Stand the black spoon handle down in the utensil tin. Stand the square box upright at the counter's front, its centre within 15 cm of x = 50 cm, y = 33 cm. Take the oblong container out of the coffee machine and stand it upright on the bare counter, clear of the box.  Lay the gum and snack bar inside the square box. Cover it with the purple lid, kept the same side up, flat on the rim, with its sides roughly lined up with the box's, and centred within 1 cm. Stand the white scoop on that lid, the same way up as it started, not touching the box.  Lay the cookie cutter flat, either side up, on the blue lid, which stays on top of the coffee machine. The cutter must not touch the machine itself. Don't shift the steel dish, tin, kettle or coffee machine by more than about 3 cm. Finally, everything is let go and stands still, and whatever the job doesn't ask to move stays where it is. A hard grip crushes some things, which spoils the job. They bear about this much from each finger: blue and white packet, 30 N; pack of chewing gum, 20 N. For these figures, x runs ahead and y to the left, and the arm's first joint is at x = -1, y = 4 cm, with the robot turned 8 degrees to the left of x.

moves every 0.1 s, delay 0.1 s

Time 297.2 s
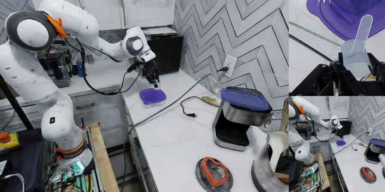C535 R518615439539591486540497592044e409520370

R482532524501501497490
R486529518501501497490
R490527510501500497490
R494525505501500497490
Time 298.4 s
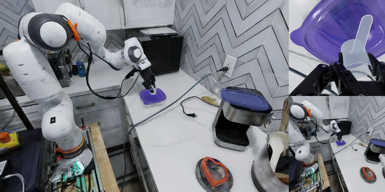C535 R513630447539591486540497591044e416521374

R494510500502500497490
R494508500502500497518
R495507500501500497518
R495506499501500497518
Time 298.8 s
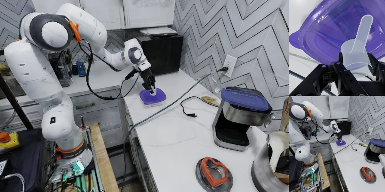C535 R513632448539591486541497591047e417521375

R495506499501500497511
R494506499
R495503499
R497500498
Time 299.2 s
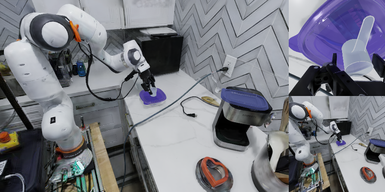C535 R512633448541590486540496591062e417521375

R499497498
R500496498
R500496498
R500498499
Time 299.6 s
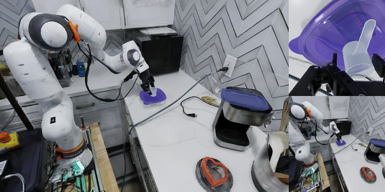C535 R512633448541590487540495591062e416521374

hold
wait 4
R499495501
R497490501
R492475500
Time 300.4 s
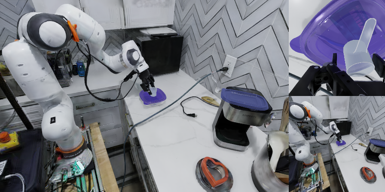C535 R512633448542590487540495591062e415521374

R488462499
R490460487499503503500
R493462475498505504500
R501475465498506505500
